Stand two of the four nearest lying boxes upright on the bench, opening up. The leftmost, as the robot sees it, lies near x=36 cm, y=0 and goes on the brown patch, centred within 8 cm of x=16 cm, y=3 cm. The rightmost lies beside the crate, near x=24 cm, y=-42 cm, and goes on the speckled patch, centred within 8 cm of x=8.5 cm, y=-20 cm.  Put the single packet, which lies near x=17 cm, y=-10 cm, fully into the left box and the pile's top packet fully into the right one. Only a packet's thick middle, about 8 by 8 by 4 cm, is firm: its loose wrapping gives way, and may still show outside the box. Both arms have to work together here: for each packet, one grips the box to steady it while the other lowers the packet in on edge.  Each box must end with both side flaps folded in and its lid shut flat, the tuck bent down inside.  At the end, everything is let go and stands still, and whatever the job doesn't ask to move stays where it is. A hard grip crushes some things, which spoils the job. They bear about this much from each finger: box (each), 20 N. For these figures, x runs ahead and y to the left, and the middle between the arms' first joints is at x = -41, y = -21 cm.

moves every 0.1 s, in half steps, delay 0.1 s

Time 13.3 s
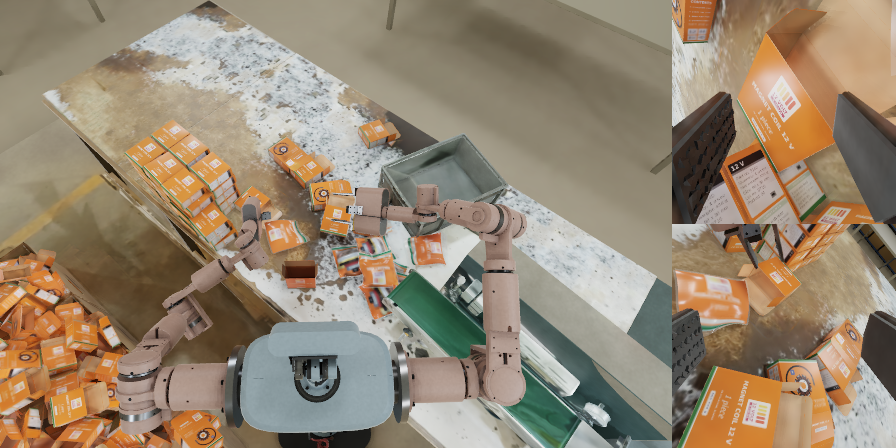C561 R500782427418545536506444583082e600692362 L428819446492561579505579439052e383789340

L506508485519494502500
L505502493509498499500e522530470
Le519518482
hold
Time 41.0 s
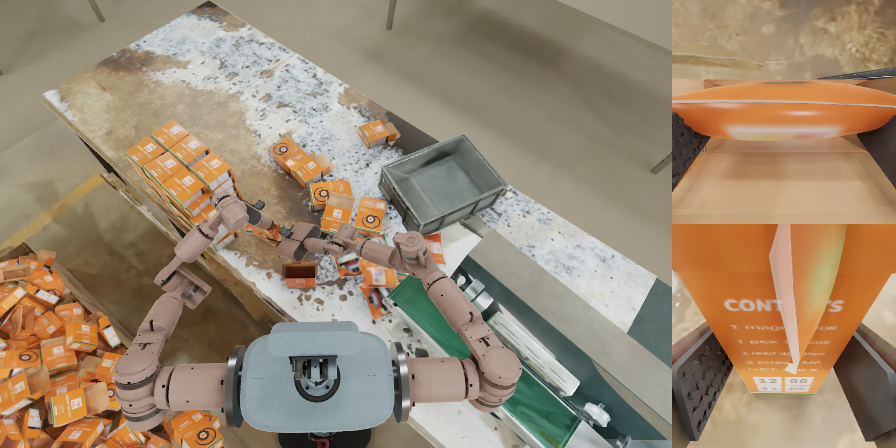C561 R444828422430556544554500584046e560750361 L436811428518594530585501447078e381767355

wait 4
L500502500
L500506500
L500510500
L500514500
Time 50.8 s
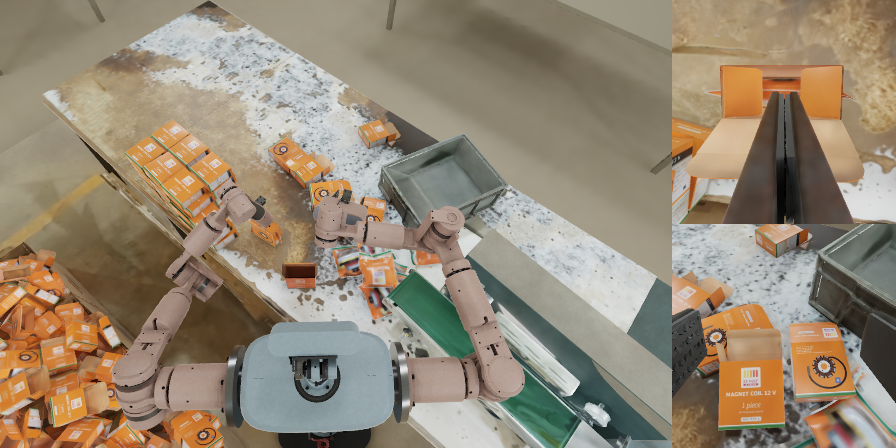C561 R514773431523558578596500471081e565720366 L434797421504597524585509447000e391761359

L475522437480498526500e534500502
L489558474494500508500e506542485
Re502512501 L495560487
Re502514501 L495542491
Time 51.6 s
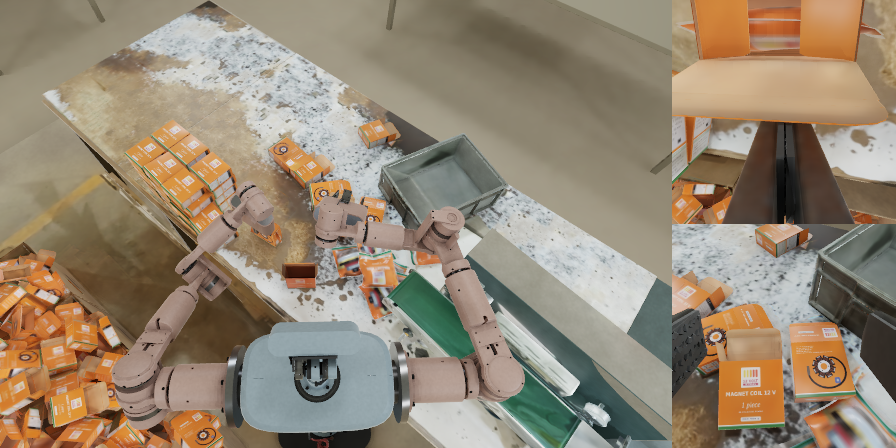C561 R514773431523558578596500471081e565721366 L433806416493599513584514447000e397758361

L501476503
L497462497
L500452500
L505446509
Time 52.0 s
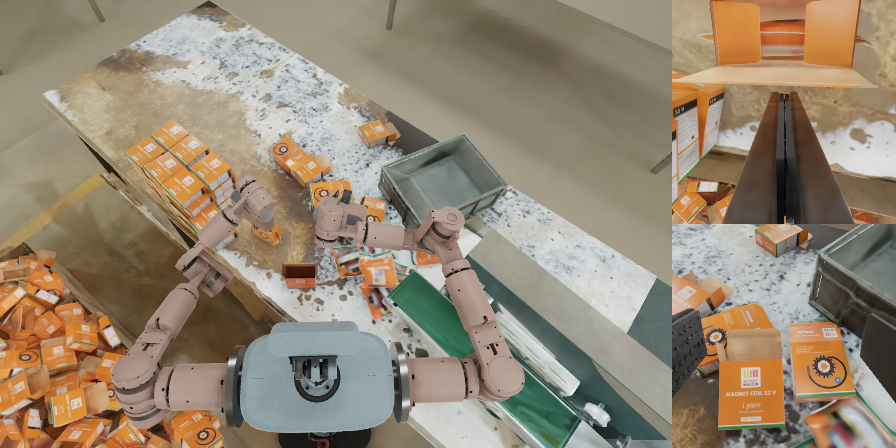C561 R514773431523558578596500471081e565722366 L433801417492599514584514447000e399754362

L515464522
Re502514501 L520488530
Re502514501 L514508519
L503520508
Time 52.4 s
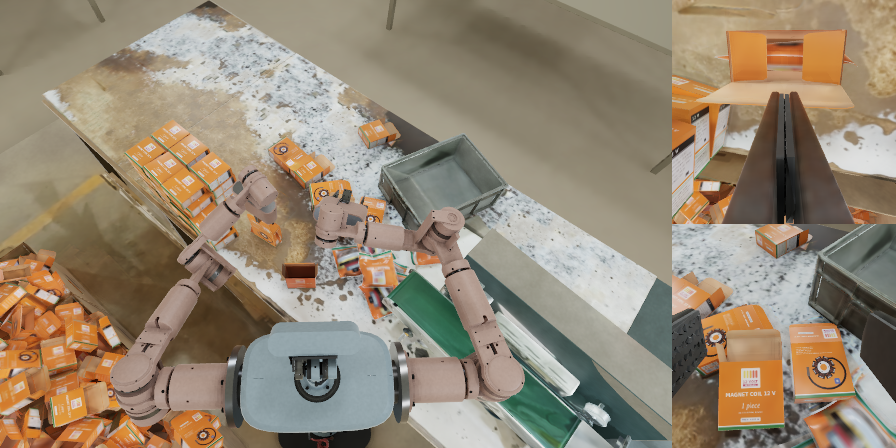C561 R514773431523558578596500472081e565723366 L436796421492599514584514447000e402748364

L501528503
L500532500
L500532500
L500532500
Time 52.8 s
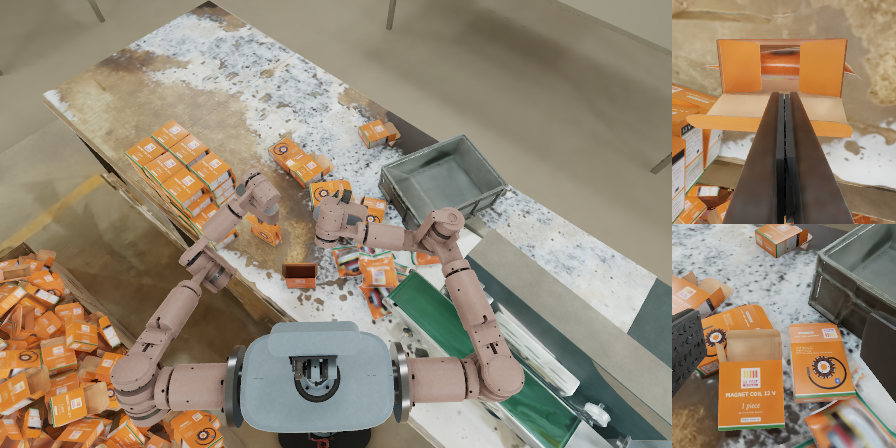C561 R514773431523558578596500471081e565723366 L437801422493599514583514447000e402750363

L498522499
L498514499e491498501
L500506500e492494503
hold
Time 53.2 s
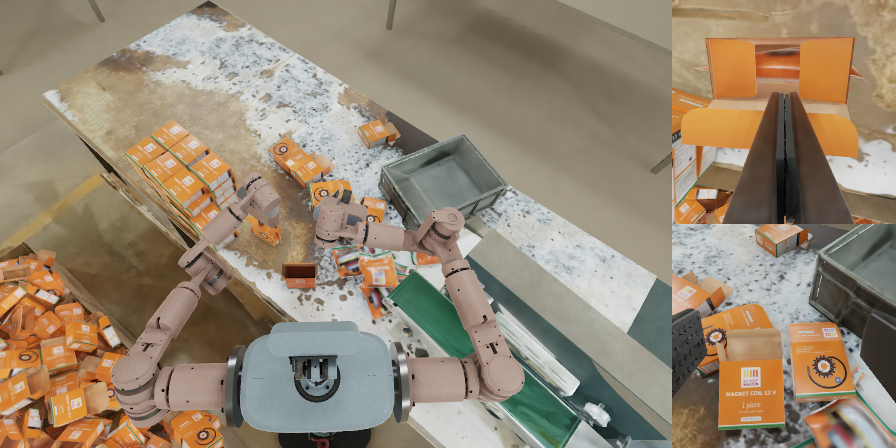C561 R514773431523558578596500471081e565723366 L437804422492599514583514447000e401752363

hold
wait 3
L496486494
L491472490
L474480463
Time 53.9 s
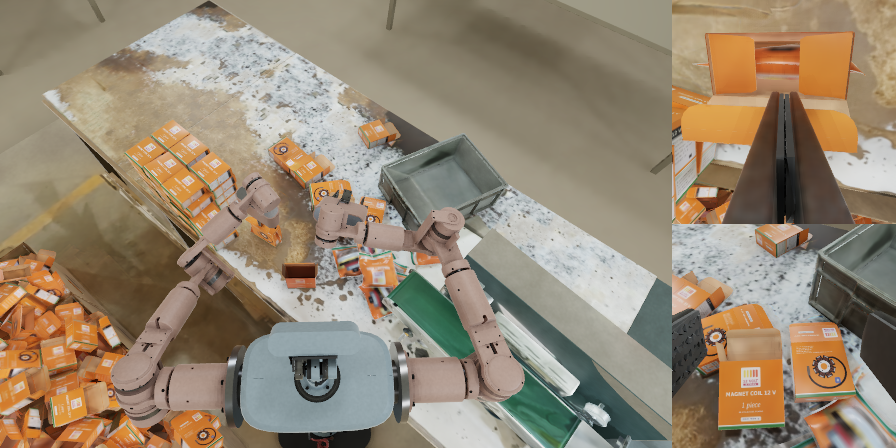C561 R514773431523558578596500471081e565723366 L436803421492599514583514447000e400752363

L458494436
L467524451
L486542481
L509536515
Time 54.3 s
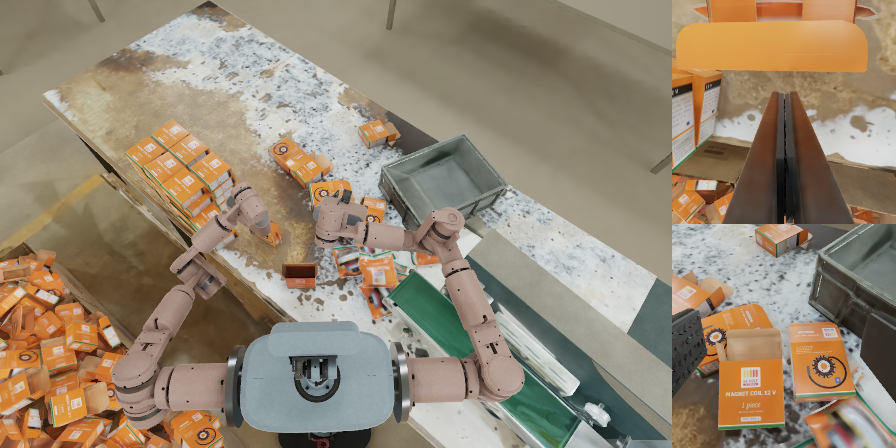C561 R514773431523558578596500471081e565723366 L431805412493599514583514447000e395757361

L526520541
L531512550
L533510551
L528514542
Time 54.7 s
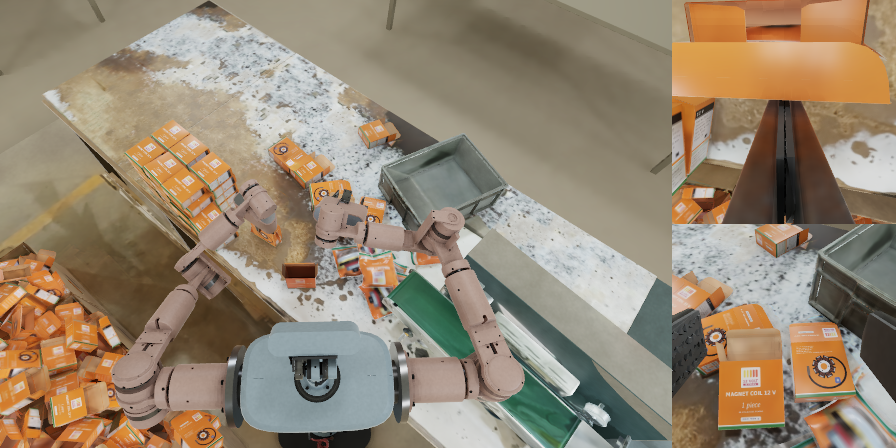C561 R514773431523558578596500471081e565723366 L436809421492599513584514447000e399755362

L523520534
L517520522
L511520515
L506516507
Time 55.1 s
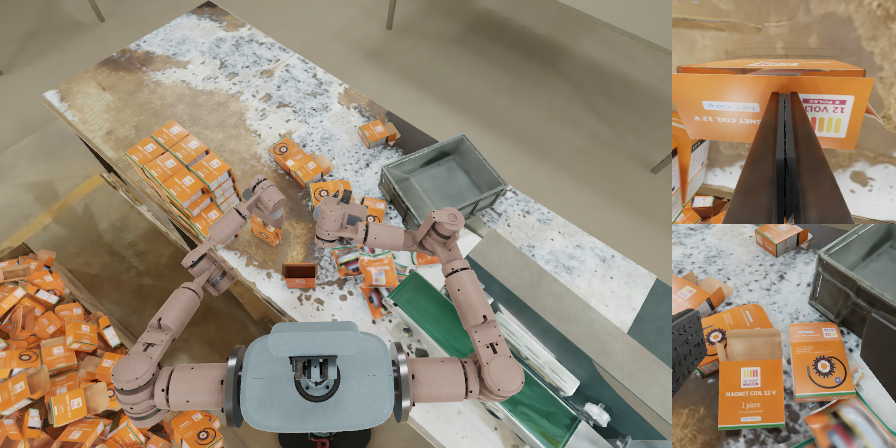C561 R514773431523558578596500471081e565723366 L439813426493599513584514447000e404752362

L502508501
hold
hold
hold
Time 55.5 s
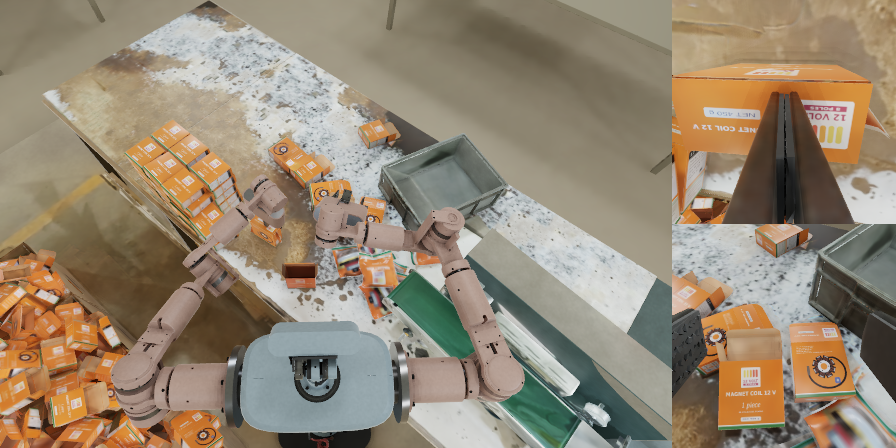C561 R514773431523558578596500471081e565723366 L440815427492599514583514447000e405751363

hold
L500502500
L500504500
L500506500
L500506500
L500500500
L500500500
L501500498
L501498498
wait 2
L499468497500500500540
L497436497500500500540
L492412492500500500540
L490404487500500500540
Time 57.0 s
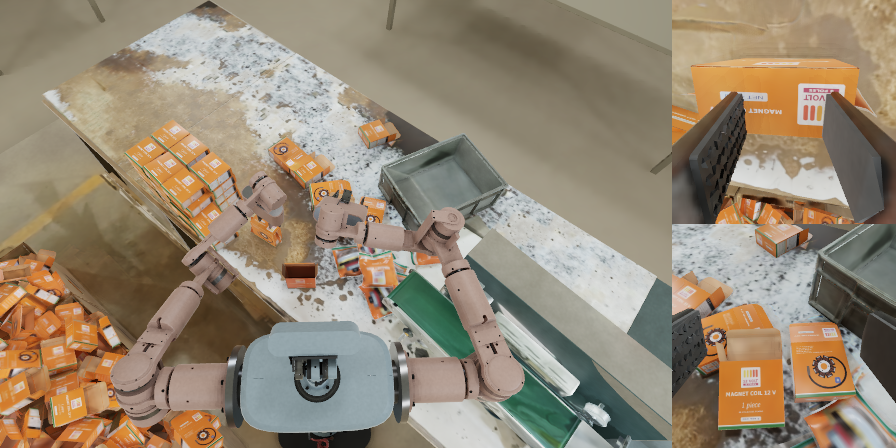C561 R514773431523558578596500471081e565723366 L439807425492599513583514447047e405749363

L491424490502500501529
L494446493503500499509
L499474497
L498494499
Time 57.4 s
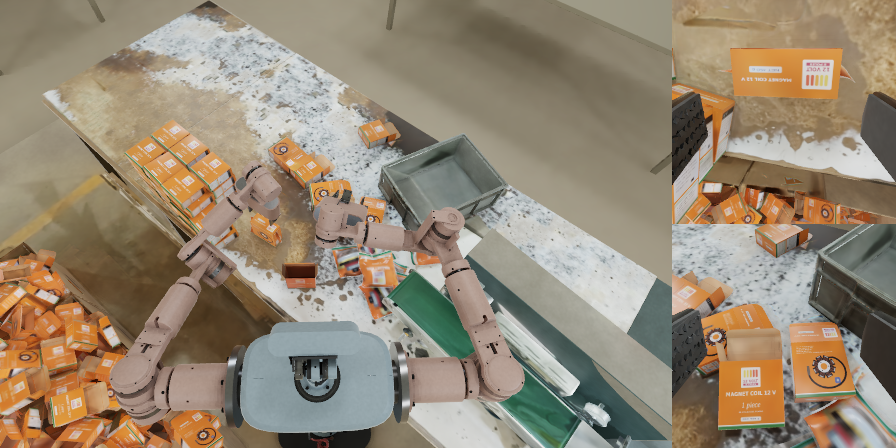C561 R514773431523558578596500471081e565723366 L438793423492599514583514447082e404743365

hold
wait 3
R497506501e502498501
R493522501501496498500e500494500
R489544500501492498500e500488500
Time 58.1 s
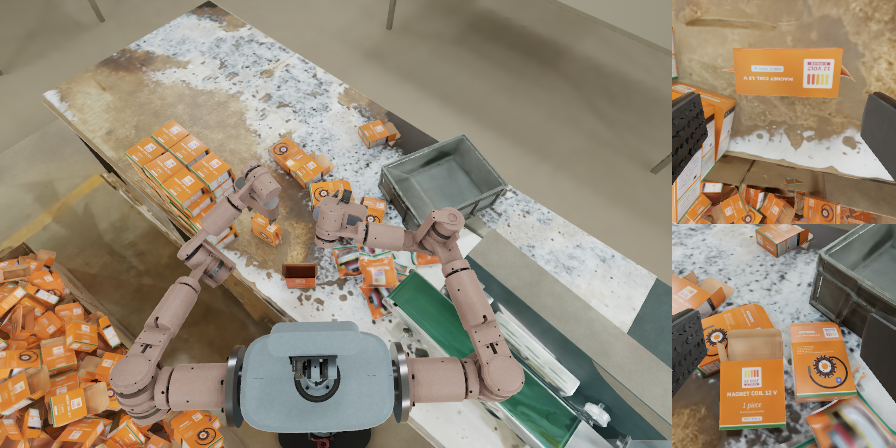C561 R514775431522558578596500473081e565723366 L438793423492599514583514447082e403743365

R494564498501492498500e498484499
R504576500499494497500e496480498
R518584503499494497500e494476498
R535584509499498497500e495472496
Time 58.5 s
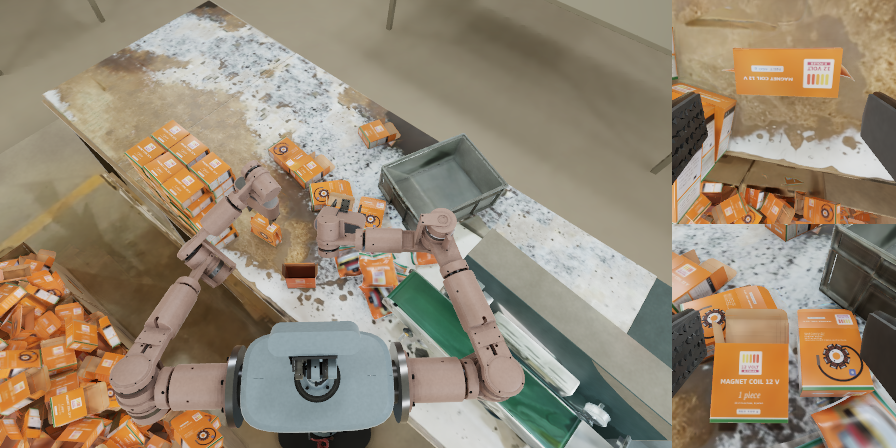C561 R514791431518558579597500477081e565719366 L438793423492599514583514447082e403743365

R549576512499502497500e492472494
R558562516501506498500e492472494
R558544518500506500500e493474495
R548530516500506500500e497478497
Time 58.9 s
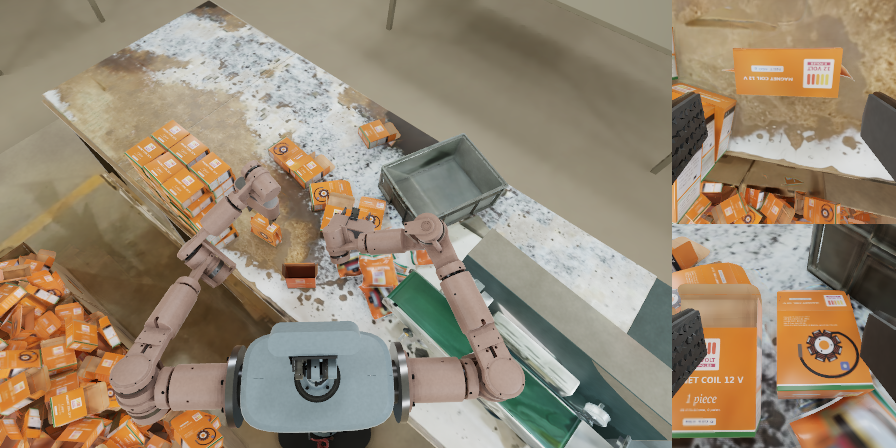C561 R523803434521559578597500474081e564715365 L438793423492599514583514447082e403743365

R532516512e497488497
R511506505e498494499
hold
hold
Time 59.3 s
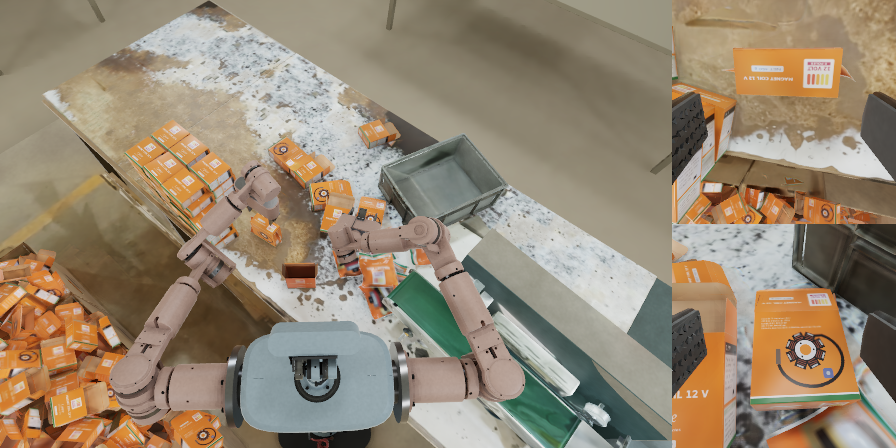C561 R529807435523559578596500472081e563712365 L438793423492599514583514447082e403743365

hold
hold
R517510516500500500460
R530520530500500500460
R548530545500500500466
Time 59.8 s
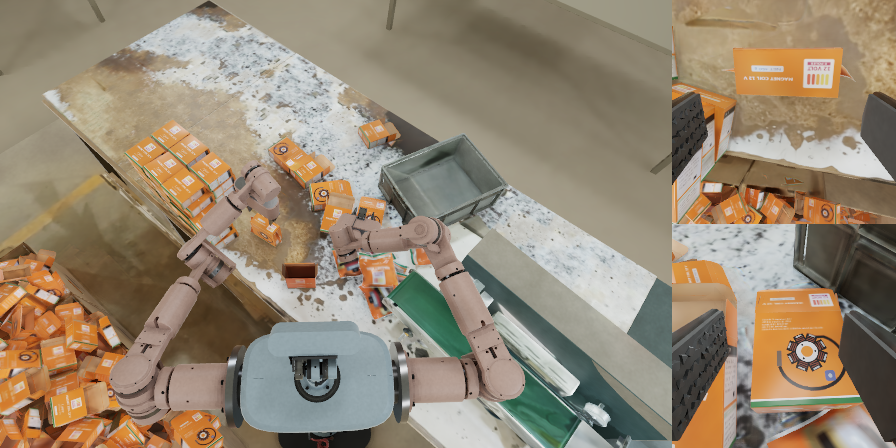C561 R530808437522559578596500473051e565713365 L438793423492599514583514447082e403743365

R556536552500500500479e559546519
R562538555500502500491e564554519
R562540555
R559538551
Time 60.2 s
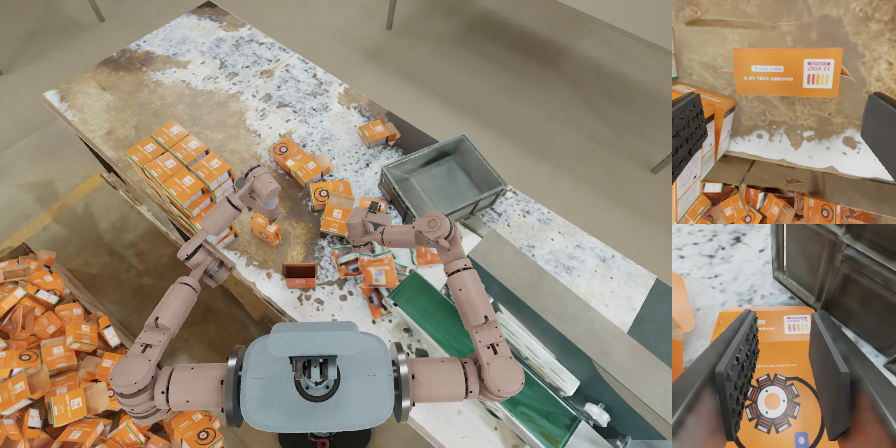C561 R543816450522559578596500472024e575721368 L438793423492599514583514447082e403743365

R554536547
R542526535
R527518523
R514528517e515534500
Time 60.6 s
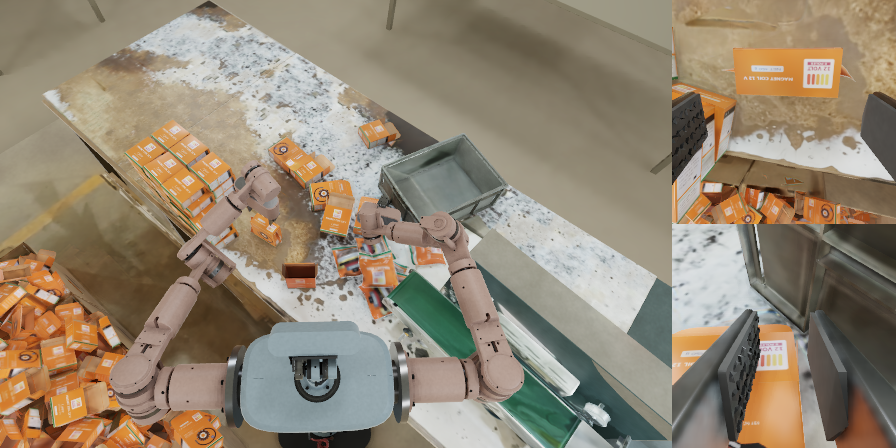C561 R551821457523559578596500472024e580727369 L438793423492599514583514447082e403743365

R507540514e509546499
R505544509
R503536508
R503526503
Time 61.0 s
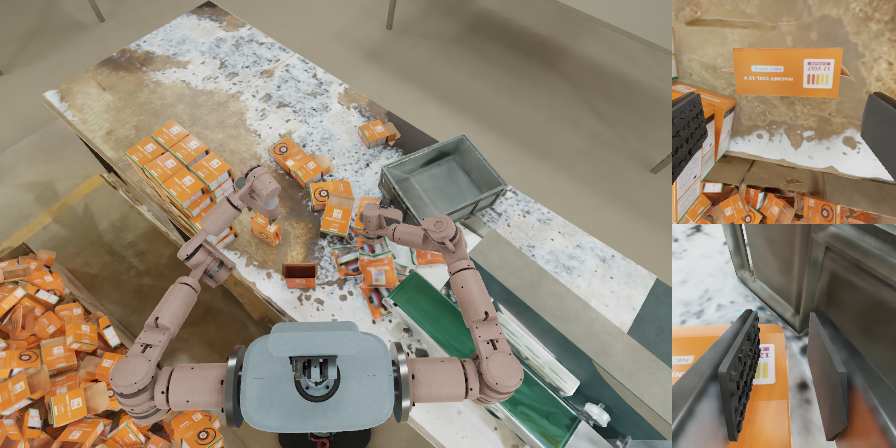C561 R553828460523558578596500472024e581733369 L438793423492599514583514447082e403743365

R501518498
R505508498500500500485
R510504498500500500485
R507500499500500500494
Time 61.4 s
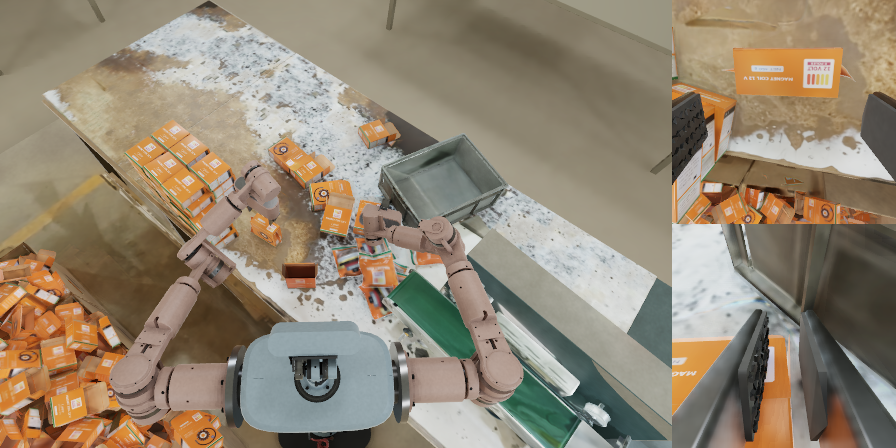C561 R553830460523559578596500471010e581736369 L438793423492599514583514447082e403743365

Re513508499
Re511508500
hold
hold
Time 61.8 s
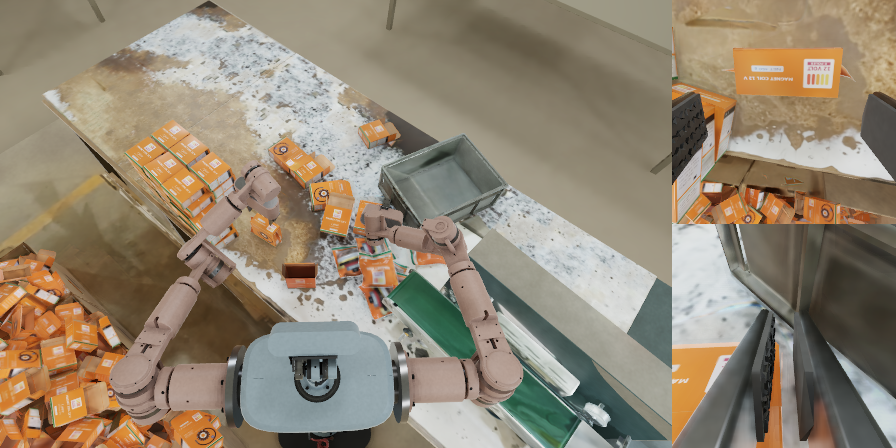C561 R554830461523558578596500472008e582737369 L438793423492599514583514447082e403743365

hold
R500500500500500500495
R498498499500500500495
hold
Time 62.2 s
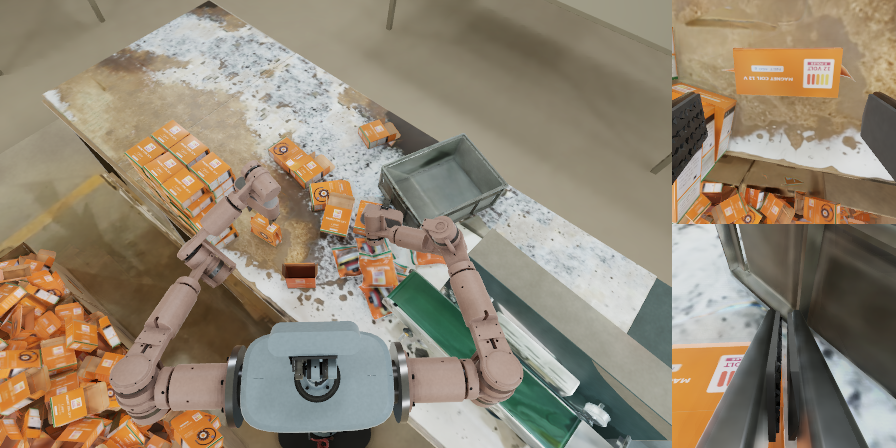C561 R554830461523558578596500472002e582736369 L438793423492599514583514447082e403743365

hold
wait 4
R497468497 L515496496496494485500
R495436491 L525494491494490469500
R492402492 L535492489492486453500
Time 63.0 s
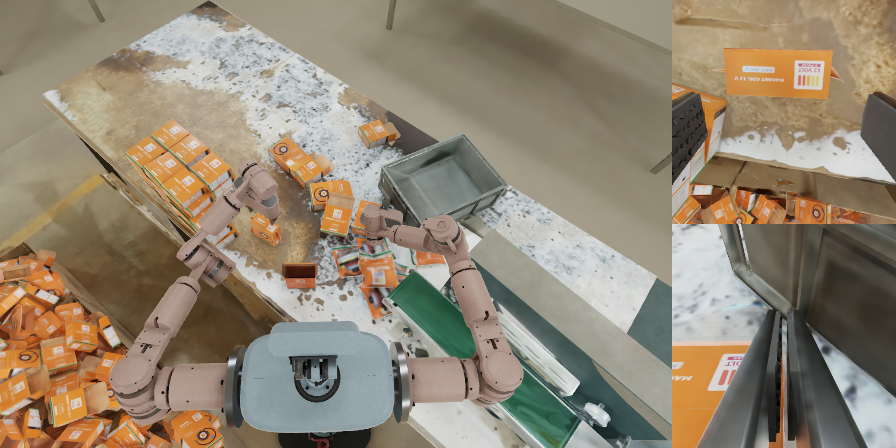C561 R553826459523558578596499472002e583733369 L440792423499599512586507449082e402744364

R491386490 L540492487489482443500
R474384489502490501500 L543490486488480441500
R458392486500482500500 L543490486488480441500
R439412485500468500500 L541492485488482441500
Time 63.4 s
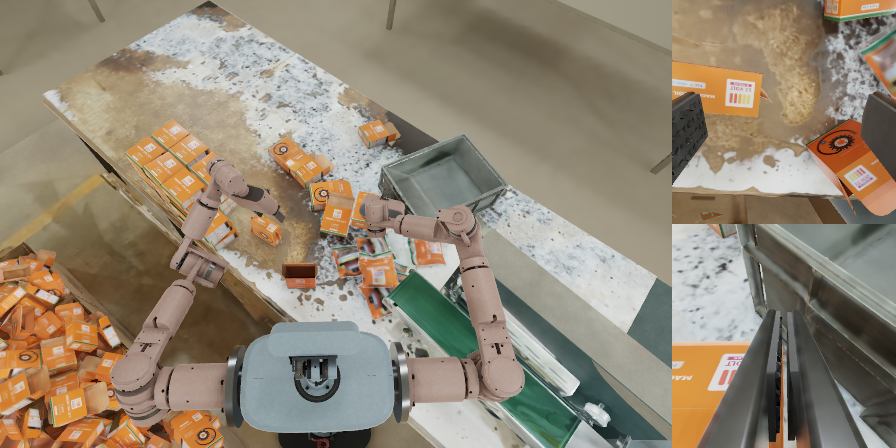C561 R549805457520558579597499476002e587717369 L449790420537593508587468461082e395753362

R421430486501458503500 L541492485488482443500
R415442485502454501500 L542492483488482443500
R409450485502452501500 L544490484488482441500
R408456482501450503500 L544492484487480440500
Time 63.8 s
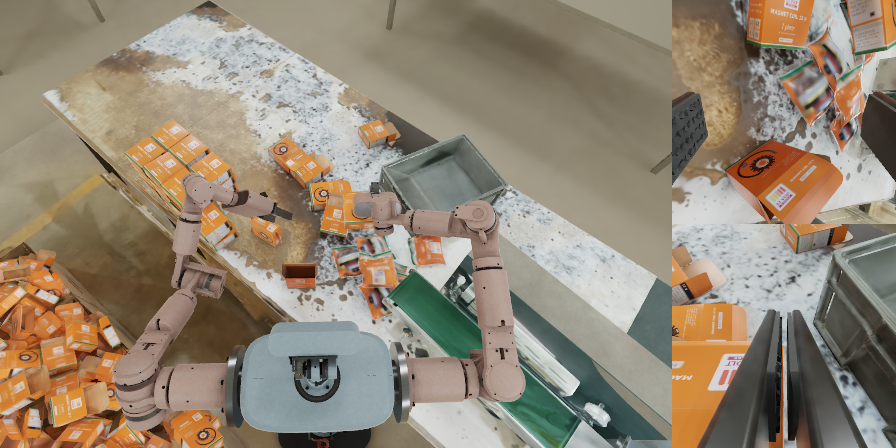C561 R530791453491559580599498513002e594705367 L459787417575565509566428478082e393772352

R408456482499450502500 L544492484487480440500
R408456482499450502500 L544492484488482441500
R407456484501452503500 L544490484488482441500
R417460486501456503500 L539492484487482444500e535572419
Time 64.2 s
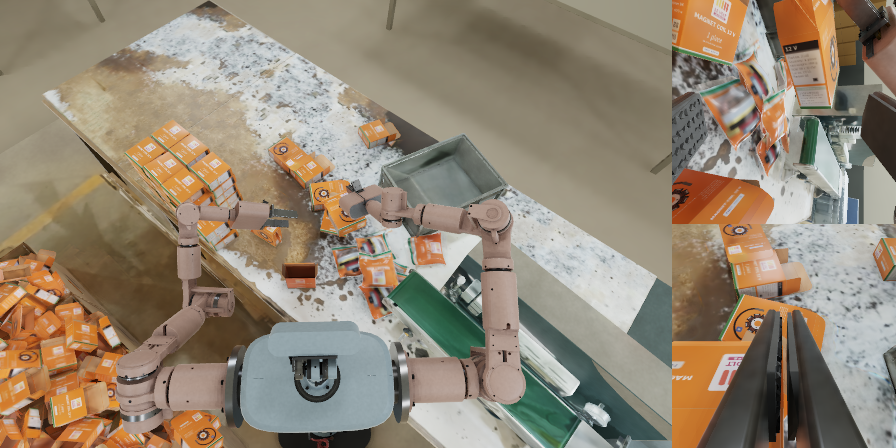C561 R511784448464559572589499546002e597700365 L467784415593534516535407491082e397788340

R419462485498458504500 L537492485488484447500e533564418
R446474490497472503500 L527496488492488462500
R461480494496484505505 L519500491493492475500
R481492498499492502505 L511500496497496488500e498514480
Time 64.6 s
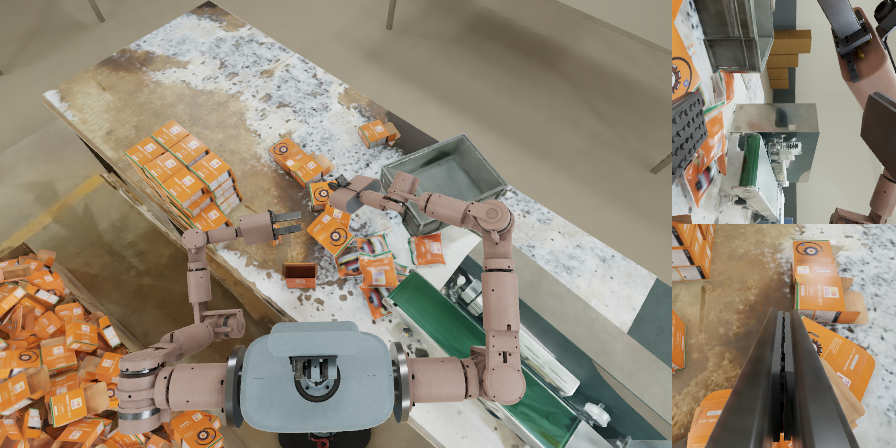C561 R496777444445560558571497570000e597698364 L474782412597502525503400499082e404799326

R496498500498500504505 L504498500e486508492
R500500500500500500505 L500500500
R500500500500500500505 L500500500
R500500500500500500505
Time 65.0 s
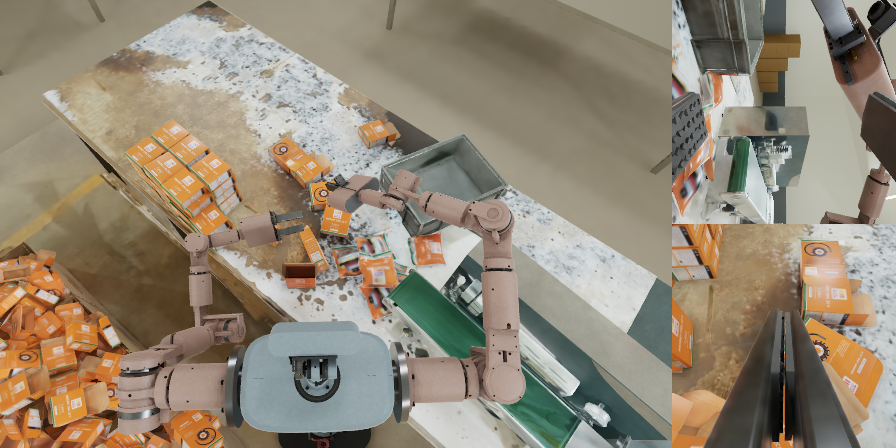C561 R495777445444559558571499570000e598700365 L474782412597500526500400500082e404801324

R500500500500500500505
R500500500500500500505
R500500500500500500505
R500500500500500500505
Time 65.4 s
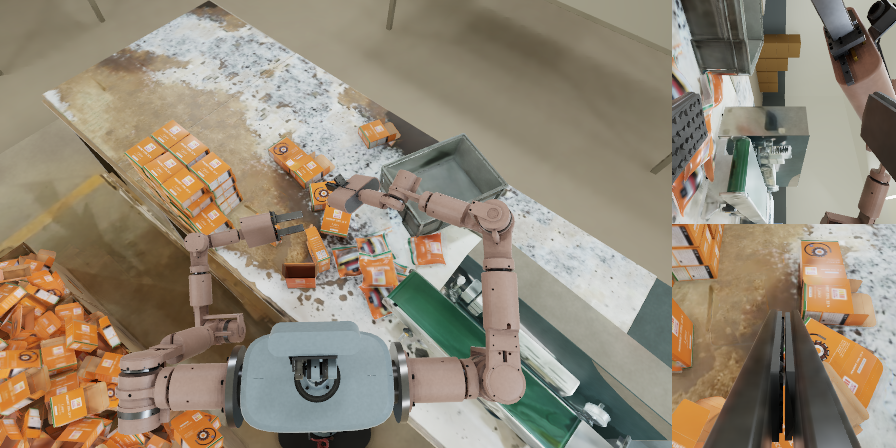C561 R495777445444559558571499570000e598700365 L474782412597500526500400500082e404801324

R500500500500500500540 L490500498523504503500
R500500500500500500540 L480502496544506508500
R500500500500500500540 L467504495561508511500
R500500500500500500534 L461502494573510512500e440486522
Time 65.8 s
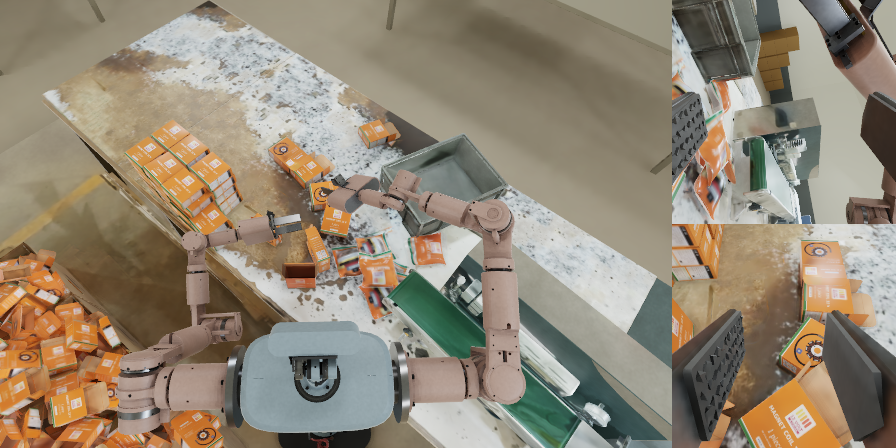C561 R495777445444559558571499570048e597699365 L472782411597498523504403475082e400800326

R494518473490506493516 L458502497575512513500e440480529
R486536446480514487500 L459504495576512515500
R477550421472518479500 L459502495576510515500
R473560406465520474500 L459502495574510514500
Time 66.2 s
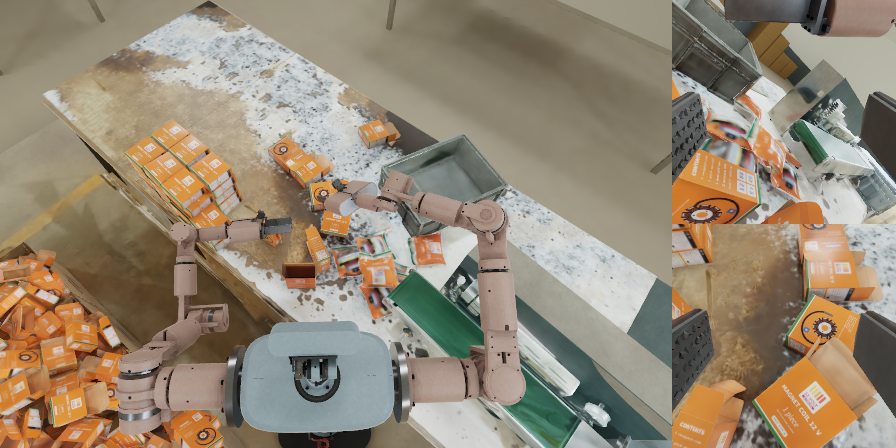C561 R494783436455571554578503562073e589697364 L463783410599499512509440420082e389795332

R470564398463520474500 L459502495577512513500
R468564397463522475500 L459502495577512513500
R473560406465520476500 L462500497571510513500
R470558407466520477500 L464500498566510513500e485476520
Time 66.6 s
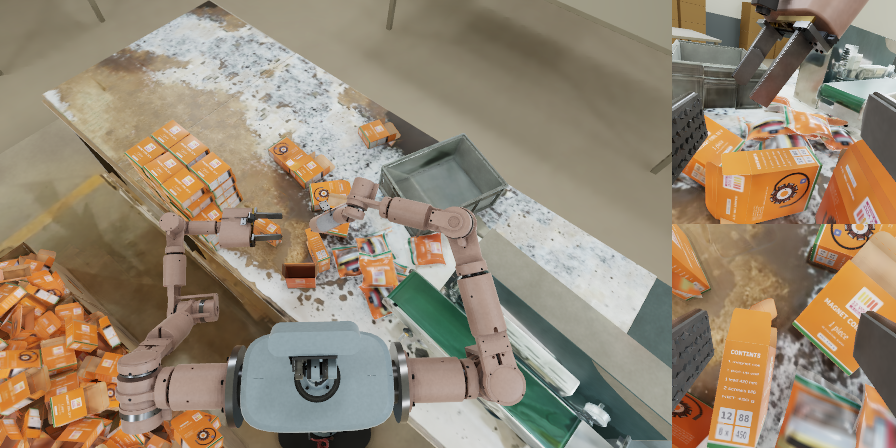C561 R490795418475588540587502549073e572696362 L456784408600503504505488401082e384790336

R477544431477514483500 L472500499548506510500e494484515
R484530452484508491500e461542499 L483500499530504506500
R492514477492504494500e483530504 L492502499514502504500
R497506492
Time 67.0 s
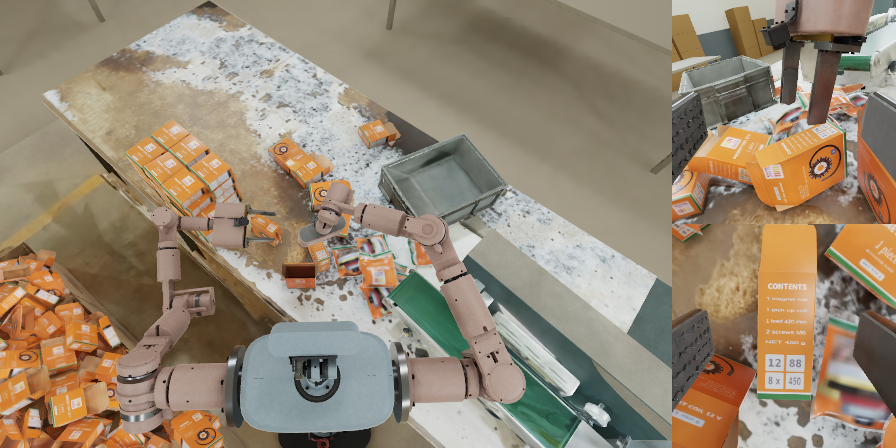C561 R486803405489596526591500540073e559703361 L451784408600508502500521402082e381787339

hold
hold
hold
R498524506500502500490
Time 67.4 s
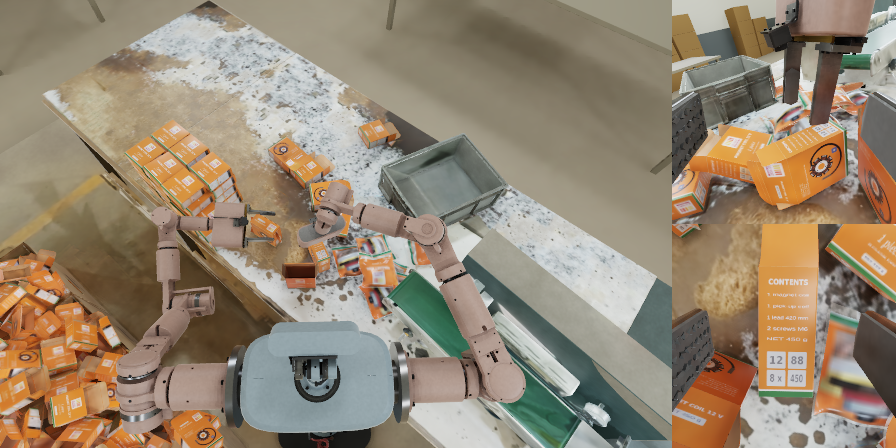C561 R486803405489596527591500540073e559706361 L451784408600508502500521402082e381787339

R498548510500502500490
R498564510
R497570512
R496560509e499562508
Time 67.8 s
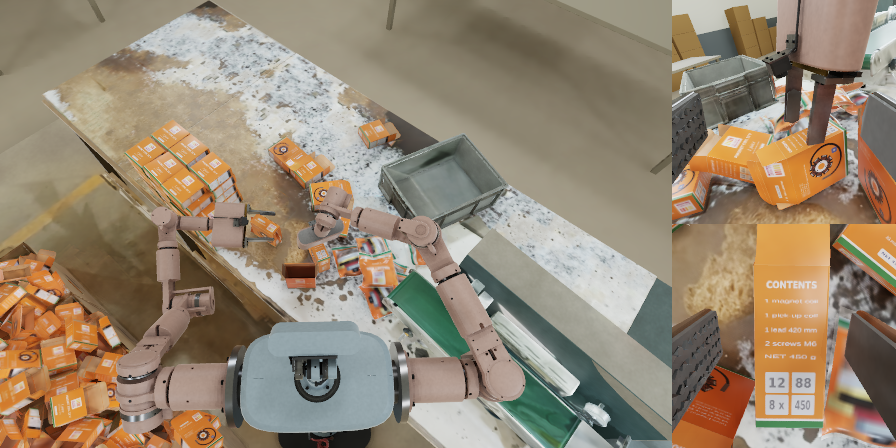C561 R485814407488596526592500540064e557713362 L451784408600508502500521402082e381787339

R495546507e499556506
R494532504
R498522504
R499508502
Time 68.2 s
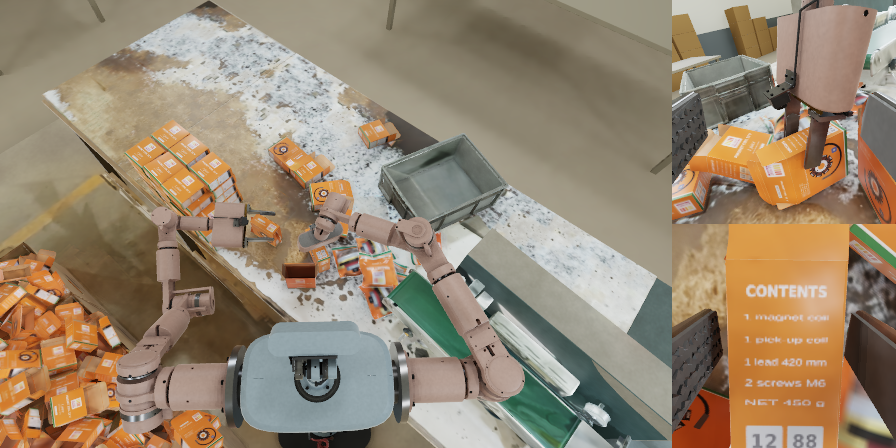C561 R485822409489596526592499540064e556721363 L451784408600508502500521402082e381787339

hold
hold
hold
R500500500500500500479
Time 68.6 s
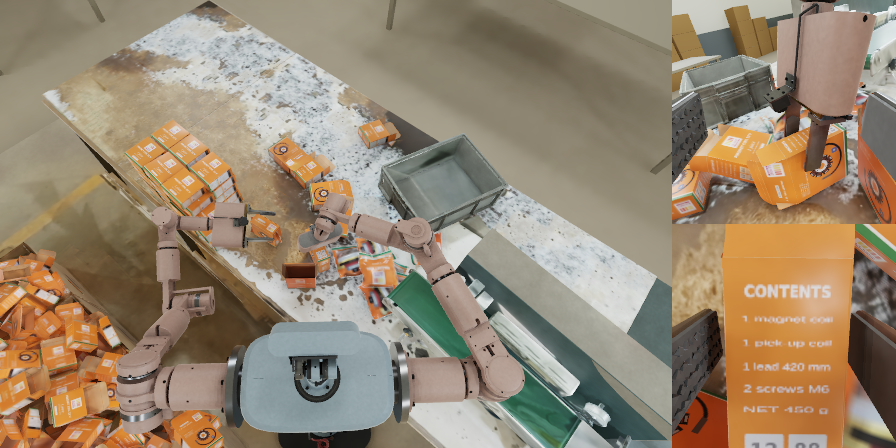C561 R485822409489596526592499540064e556721363 L451784408600508502500521402082e381787339

R500500500500500500479
R498502499500500500491
hold
Re507514503
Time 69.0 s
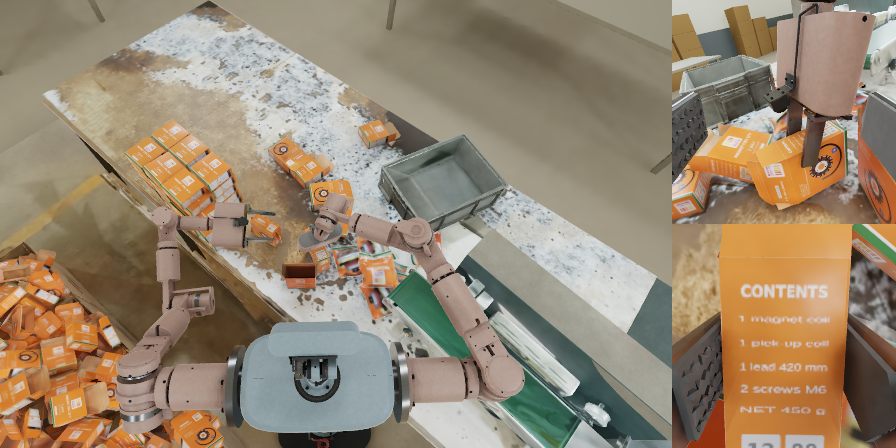C561 R485822409489596526592499540046e556722363 L451784408600508502500521402082e381787339

Re507514503
R500502500499500502506
hold
hold
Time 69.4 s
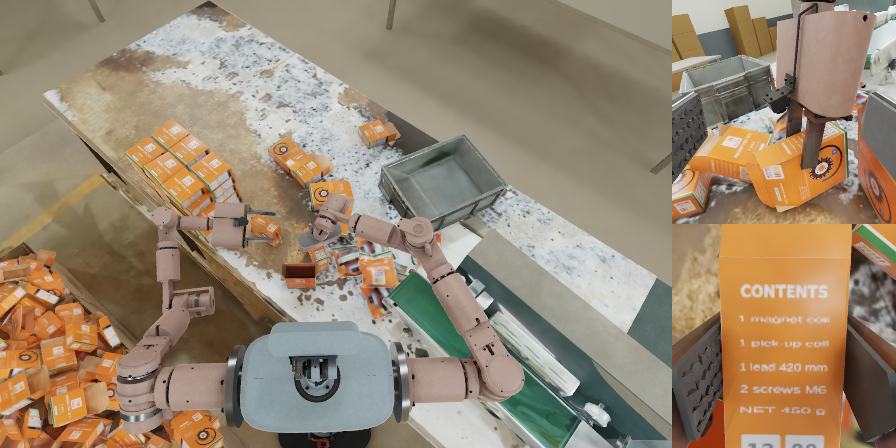C561 R484822409488596527592500539046e556723363 L451784408600508502500521402082e381787339

hold
hold
hold
hold
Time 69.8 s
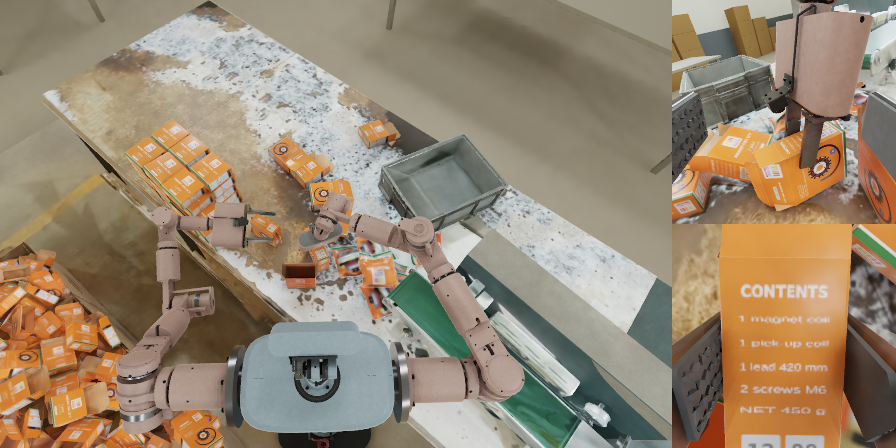C561 R484822410488596527592500539046e557723363 L451784408600508502500521402082e381787339

hold
R500476504500500500508
R498452510
R499426517
R500412520504498502500
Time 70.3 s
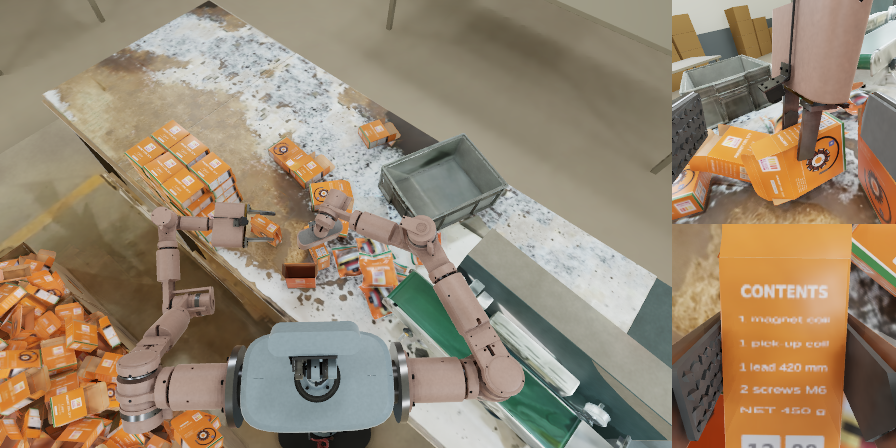C561 R484814410489596526591500541046e560719364 L451784408600508502500521402082e381787339

R508410521515486511500e569454516
R515412522526472520500e615452525
R525428522531466524500
R529440519535464526500
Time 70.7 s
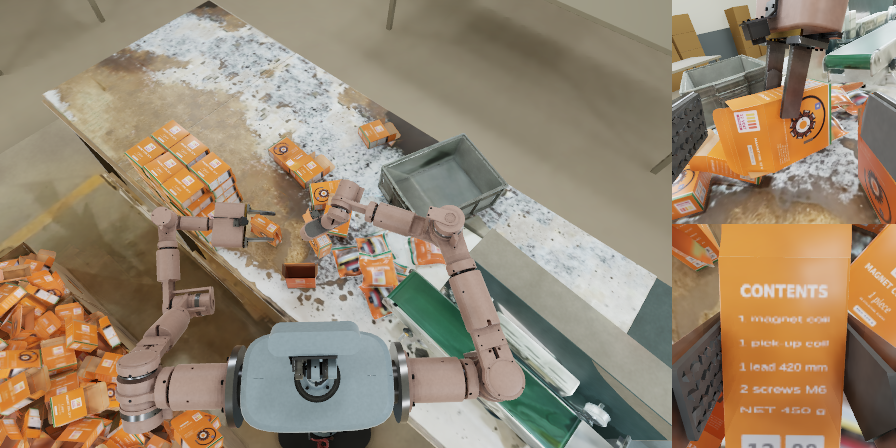C561 R485798413475590535585503553046e572711366 L451784408600508502500521402082e381787339

R530450515534466523500
R527456514530468522500
R521468511522476516500
R517480507512486512500
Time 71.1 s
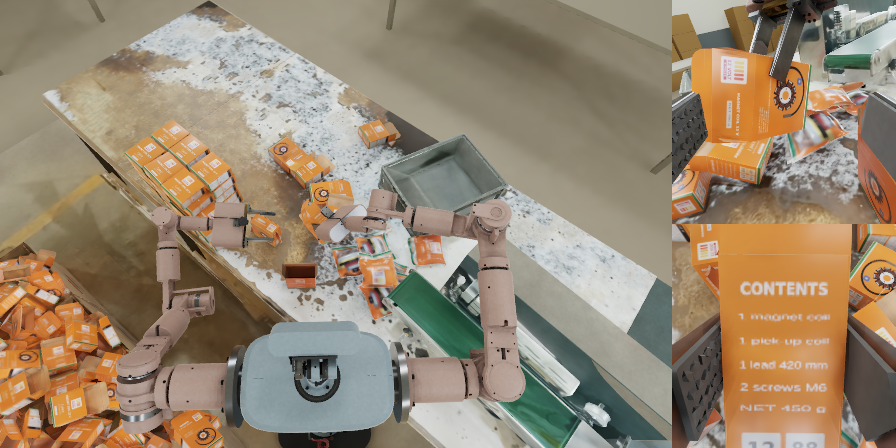C561 R489788416451575545569501573046e595707367 L451784408600508502500521402082e381787339

R508490506506494507500
R504498502
hold
hold
